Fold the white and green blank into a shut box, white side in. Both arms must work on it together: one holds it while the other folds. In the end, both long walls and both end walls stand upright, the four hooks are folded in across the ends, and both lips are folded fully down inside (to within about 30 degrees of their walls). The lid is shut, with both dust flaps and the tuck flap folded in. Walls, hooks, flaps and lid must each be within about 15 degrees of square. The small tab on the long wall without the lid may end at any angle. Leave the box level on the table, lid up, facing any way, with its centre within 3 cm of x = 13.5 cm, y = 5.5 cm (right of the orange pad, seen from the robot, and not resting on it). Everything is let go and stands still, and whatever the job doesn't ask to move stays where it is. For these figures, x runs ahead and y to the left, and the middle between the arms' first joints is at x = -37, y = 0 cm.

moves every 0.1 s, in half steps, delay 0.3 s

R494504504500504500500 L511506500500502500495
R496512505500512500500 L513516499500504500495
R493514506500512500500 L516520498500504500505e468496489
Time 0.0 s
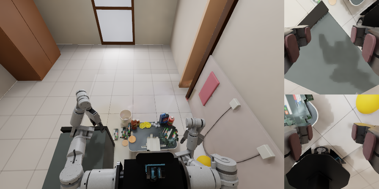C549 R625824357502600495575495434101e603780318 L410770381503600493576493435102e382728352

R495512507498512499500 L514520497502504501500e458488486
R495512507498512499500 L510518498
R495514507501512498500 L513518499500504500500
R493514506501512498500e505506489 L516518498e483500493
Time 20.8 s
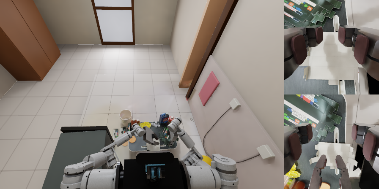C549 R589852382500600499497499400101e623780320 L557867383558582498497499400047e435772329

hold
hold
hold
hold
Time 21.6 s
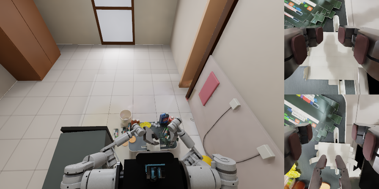C549 R589852382500600499497499400101e623780320 L557867383558582498497499400047e435772329

hold
hold
hold
hold
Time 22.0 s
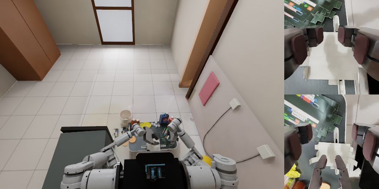C549 R589852382500600499497499400101e623780320 L557867383558582498497499400047e435772329

hold
hold
hold
hold
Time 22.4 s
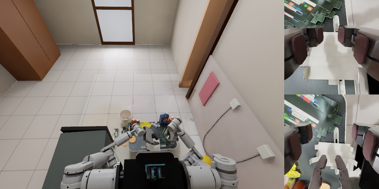C549 R589852382500600499497499400101e623780320 L557867383558582498497499400047e435772329

hold
hold
hold
hold
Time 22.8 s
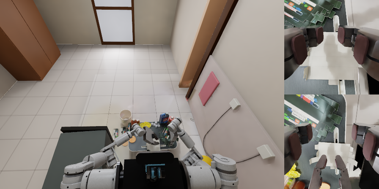C549 R589852382500600499497499400101e623780320 L557867383558582498497499400045e435772329

hold
hold
hold
hold
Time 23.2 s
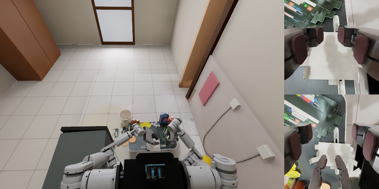C549 R589852382500600499497499400101e623780320 L557867383558582498497499400046e435772329

hold
hold
hold
hold
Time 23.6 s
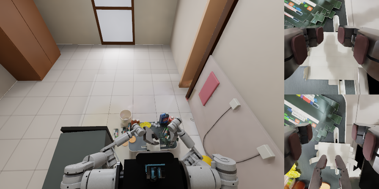C549 R589852382500600499497499400101e623780320 L557867383558582498497499400044e435772329

hold
hold
hold
hold
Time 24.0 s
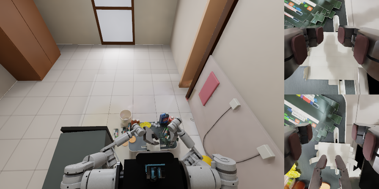C549 R589852382500600499497499400101e623780320 L557867383558582498497499400044e435772329

hold
hold
hold
hold
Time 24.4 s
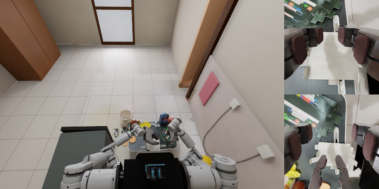C549 R589852382500600499497499400101e623780320 L557867383558582498497499400044e435772329

hold
hold
hold
hold
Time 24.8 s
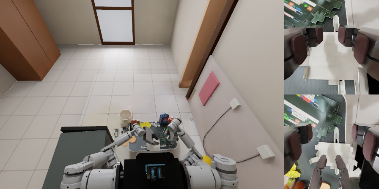C549 R589852382500600499497499400101e623780320 L557867383558582498497499400044e435772329

hold
hold
hold
hold
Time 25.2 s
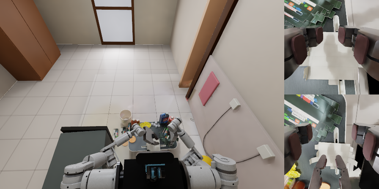C549 R589852382500600499497499400101e623780320 L557867383558582498497499400045e435772329

hold
hold
hold
hold
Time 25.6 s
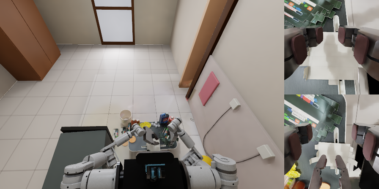C549 R589852382500600499497499400101e623780320 L557867383558582498497499400045e435772329

hold
hold
hold
hold
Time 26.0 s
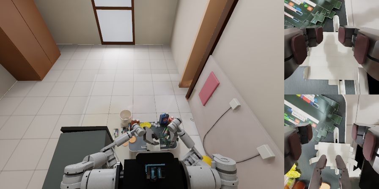C549 R589852382500600499497499400101e623780320 L557867383558582498497499400044e435772329

hold
hold
hold
hold
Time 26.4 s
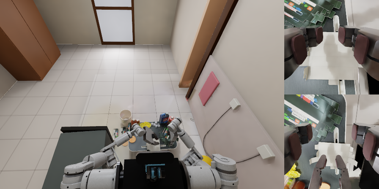C549 R589852382500600499497499400101e623780320 L557867383558582498497499400044e435772329

hold
hold
hold
hold
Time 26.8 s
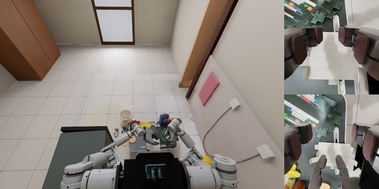C549 R589852382500600499497499400101e623780320 L557867383558582498497499400044e435772329

hold
hold
hold
hold
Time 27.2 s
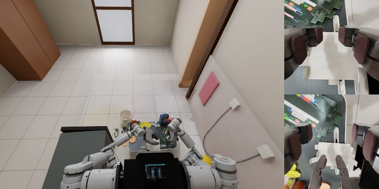C549 R589852382500600499497499400101e623780320 L557867383558582498497499400046e435772329

hold
hold
hold
hold
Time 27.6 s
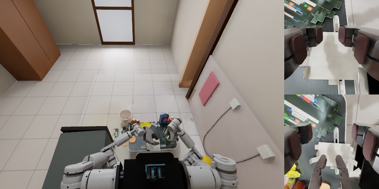C549 R589852382500600499497499400101e623780320 L557867383558582498497499400046e435772329

L499512497
L498522495500502500500
L497524497
L497522497500502500500
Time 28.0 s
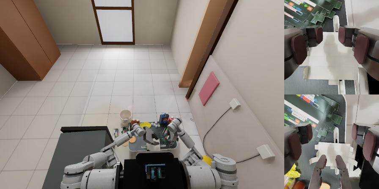C549 R589852382500600499497499400101e623780320 L557867383558582498497500400046e435772329

L498520495
L499514497
L501514498
L501514498
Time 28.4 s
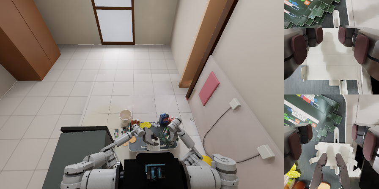C549 R589852382500600499497499400101e623780320 L556873382557582498495500400047e435772328

L499514497
L498514499500502500500
L499512497
L500510500
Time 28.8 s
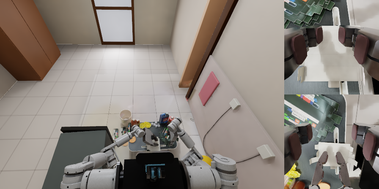C549 R589852382500600499497499400101e623780320 L556876382557582497495500400047e436772328

L500510500
L500508500
L501508498
L501508498
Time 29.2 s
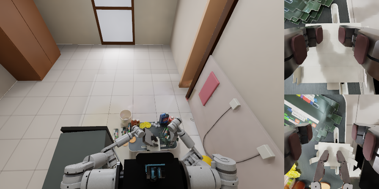C549 R589852382500600499497499400101e623780320 L556879381557582497494500400047e436772328

L500506500
L500504500
L498504499
hold
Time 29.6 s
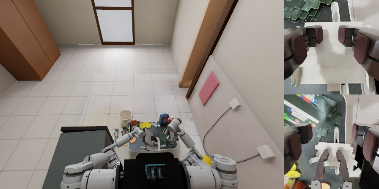C549 R589852382500600499497499400101e623780320 L556880381557582497494500400047e437772328

L500504500
L500506500
L500504500
L500504500
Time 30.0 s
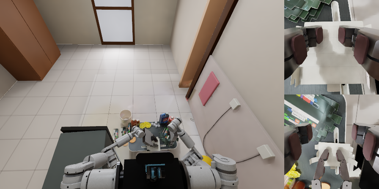C549 R589852382500600499497499400101e623780320 L556881382557582497494500400047e437772328

L500504500
L500504500
L501504498
L501504498
